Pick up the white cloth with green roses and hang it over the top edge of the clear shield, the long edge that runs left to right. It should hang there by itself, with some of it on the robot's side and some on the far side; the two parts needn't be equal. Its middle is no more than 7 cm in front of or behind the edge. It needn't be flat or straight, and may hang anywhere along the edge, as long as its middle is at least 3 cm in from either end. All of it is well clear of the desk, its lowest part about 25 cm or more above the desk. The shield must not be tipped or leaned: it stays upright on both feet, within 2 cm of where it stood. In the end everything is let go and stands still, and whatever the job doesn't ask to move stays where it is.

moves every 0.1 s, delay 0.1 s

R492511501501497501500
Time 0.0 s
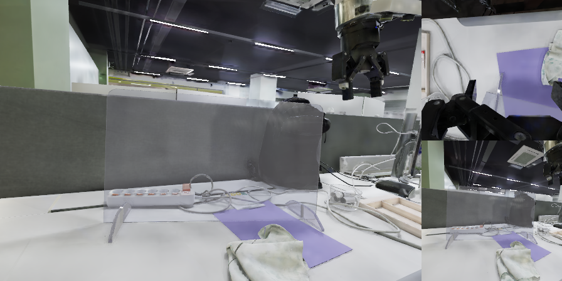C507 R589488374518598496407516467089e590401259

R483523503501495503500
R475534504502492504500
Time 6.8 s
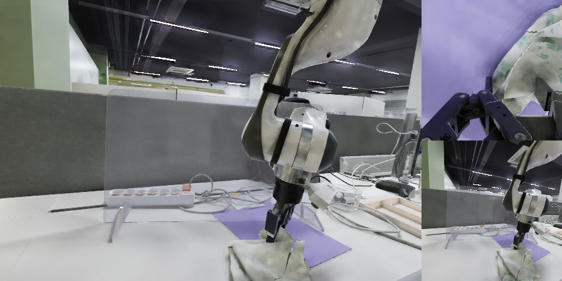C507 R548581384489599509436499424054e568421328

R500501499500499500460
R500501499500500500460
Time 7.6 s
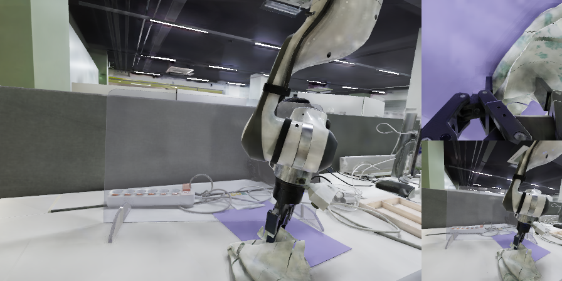C507 R549581384489599509436499424053e568421329

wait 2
R500487499
R500473499
R500449500503505502490
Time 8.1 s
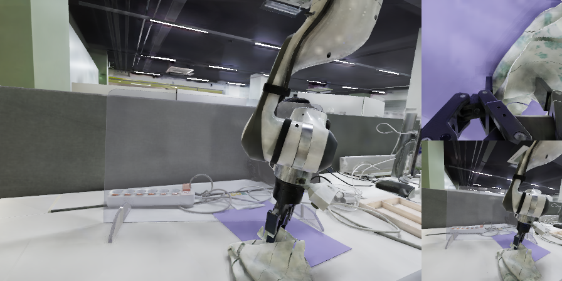C507 R549581384489599509436500423053e568420328

R499427499506510504490
R498409497508515506490
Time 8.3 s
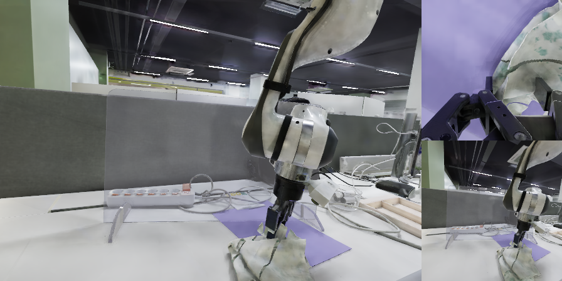C507 R549575387489599512434502425053e568417324

R498425492506513506490
R497423489506514507490
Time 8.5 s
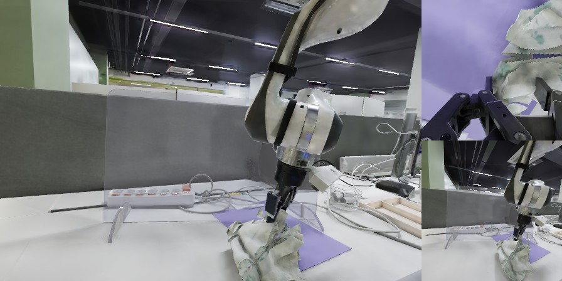C507 R549562388487597519428504431053e570410313

R497422491507516507490
R497415495508518508490
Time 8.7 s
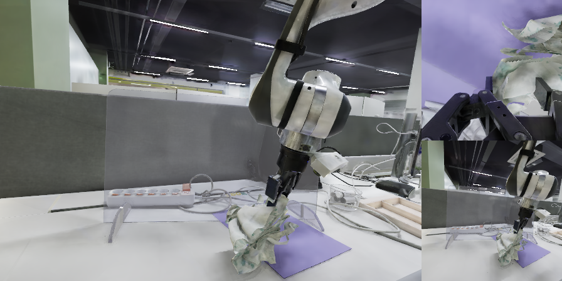C507 R548552390486596525423505437053e572405305

R496410498509519509490
R496407499509519509490
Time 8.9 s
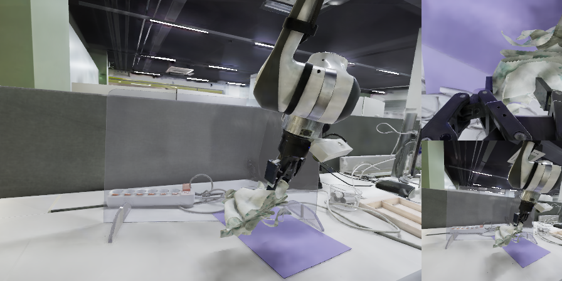C507 R548543392485594530419505442053e574403297

R498408499509519509490
R500410501509519509490
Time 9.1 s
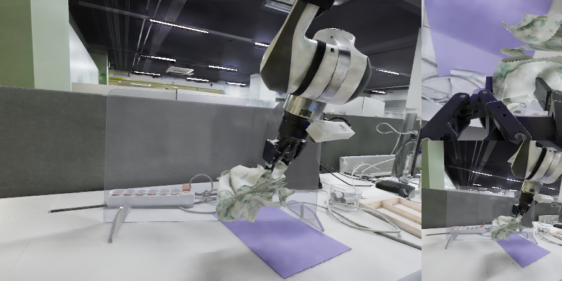C507 R546530394483592536414504450053e577400287

R502412502509520508490
R502414503509520507490
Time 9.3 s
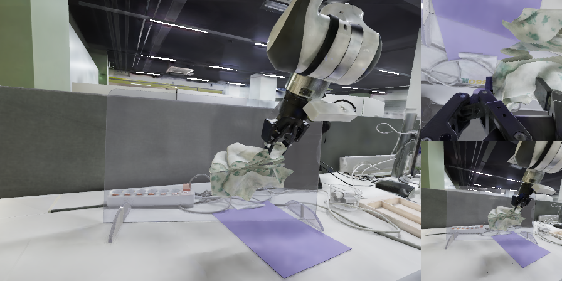C507 R545518397482588543409502458053e579399277

R503416504509520507490
R502416506509520507490
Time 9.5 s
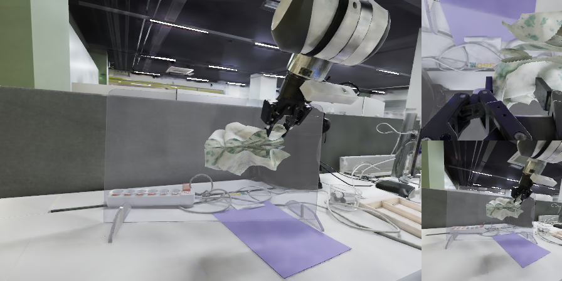C507 R545503399483584551405500469053e579400266

R502415508509520507490
R502415510509520506490
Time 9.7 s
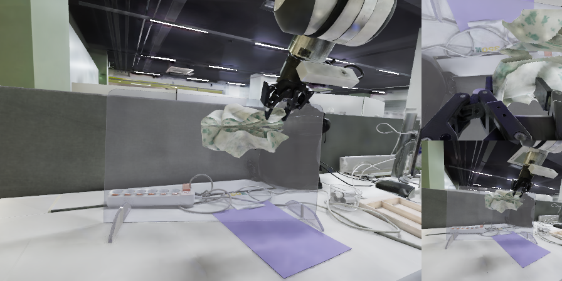C507 R544491401484580558403497478053e577401259

R502427508507518505490
R503439506505515504490
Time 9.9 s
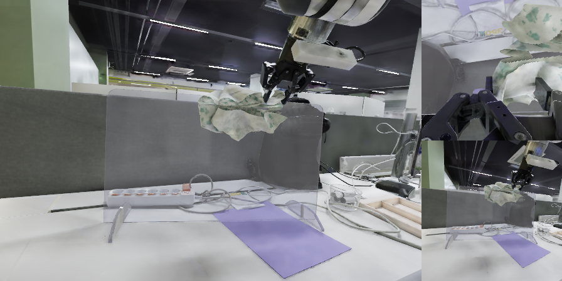C507 R544480403486577563401495485053e575402254

R504461502503511503490
R505478499500507501490
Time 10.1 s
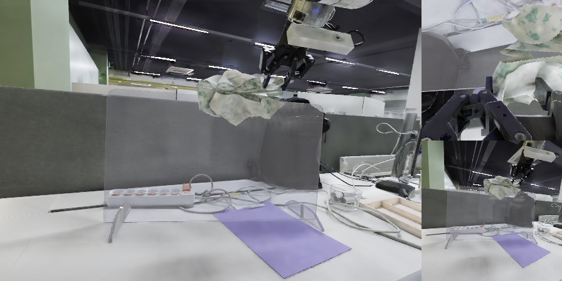C507 R544474404487575565401493489053e574403252

R506490497499505500490
R505495496498504499490
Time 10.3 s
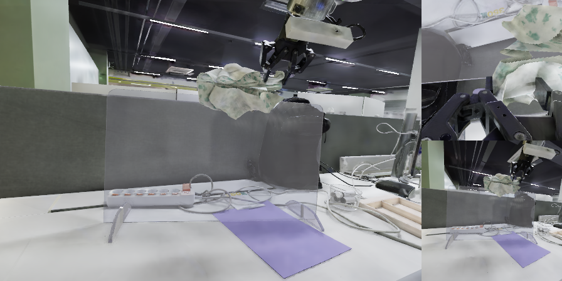C507 R544473405488575565401493490053e574403252

R504495496498504499490
R504495496498503499490
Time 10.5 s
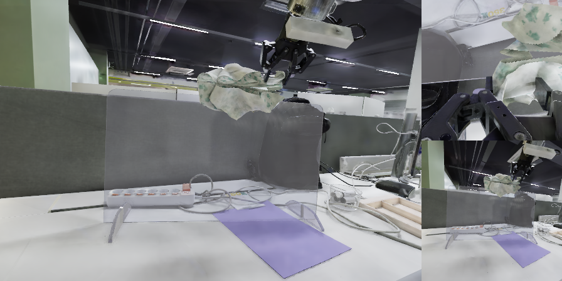C507 R544474404489575565401493491053e574403251

R503494496
R502495497
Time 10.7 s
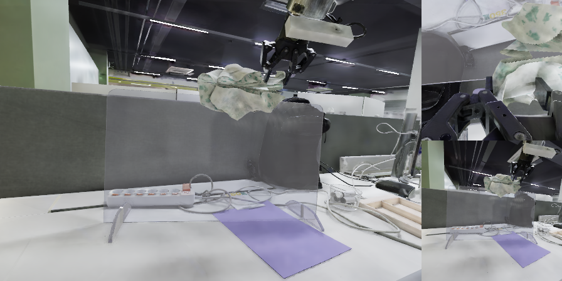C507 R545473404490576564401493492053e573403251

R502496498
R501499499
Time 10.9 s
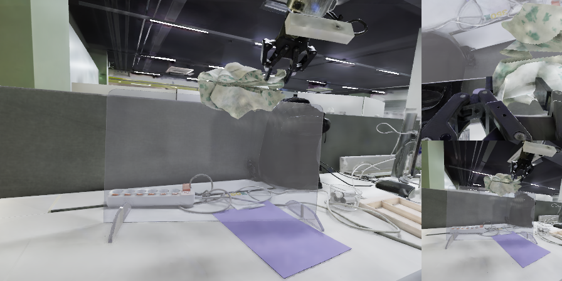C507 R545472404490576564400494492053e573404250

hold
hold
